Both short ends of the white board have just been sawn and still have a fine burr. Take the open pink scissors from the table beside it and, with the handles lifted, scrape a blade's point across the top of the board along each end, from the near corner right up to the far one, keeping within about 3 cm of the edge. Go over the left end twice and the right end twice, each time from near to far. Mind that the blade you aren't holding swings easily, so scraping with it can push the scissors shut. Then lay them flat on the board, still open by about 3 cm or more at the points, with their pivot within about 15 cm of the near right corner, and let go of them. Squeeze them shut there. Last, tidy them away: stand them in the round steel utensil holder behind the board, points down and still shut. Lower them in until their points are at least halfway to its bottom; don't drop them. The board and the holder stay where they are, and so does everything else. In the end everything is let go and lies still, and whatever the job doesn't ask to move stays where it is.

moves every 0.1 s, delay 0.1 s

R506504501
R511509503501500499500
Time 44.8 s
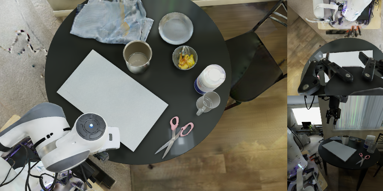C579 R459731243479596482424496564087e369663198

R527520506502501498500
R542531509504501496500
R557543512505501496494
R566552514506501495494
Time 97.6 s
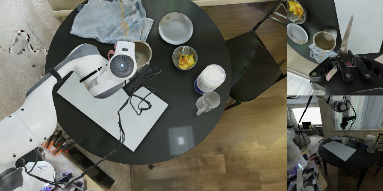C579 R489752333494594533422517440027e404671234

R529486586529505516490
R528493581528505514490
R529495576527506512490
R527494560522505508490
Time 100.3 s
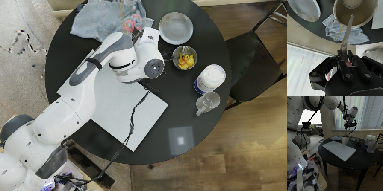C579 R501758370482571568412519457027e425691247

R500575493486500493490
R500570492486500494490
R500565492486500494490
R501554492488501495490
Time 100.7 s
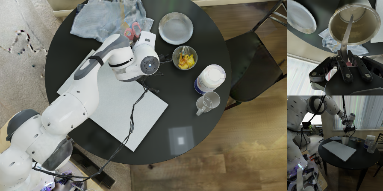C579 R500780370485579559414519453027e427696252

R502545493489502496490
R502534494491502497490
R502526494493502497490
R503517495494502497490
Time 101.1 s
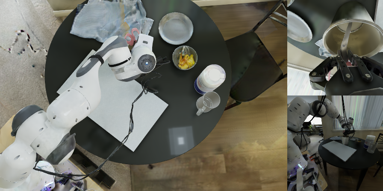C579 R500793369488584553414518452027e428701256

R503512495495502498490
R503507495495502498490
R502505496496502499490
R502503496496502499490
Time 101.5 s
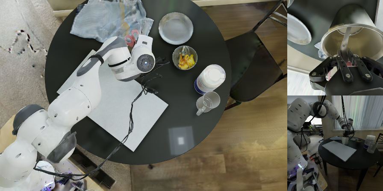C579 R500796369489585551414518452027e428702257

R502503496496502499490
R502503496496501499490
R502503496496501499490
R501502497497501499490
hold
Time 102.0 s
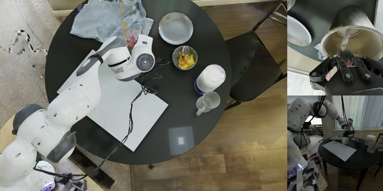C579 R500797368490586550414518452027e428702257

hold
hold
hold
hold
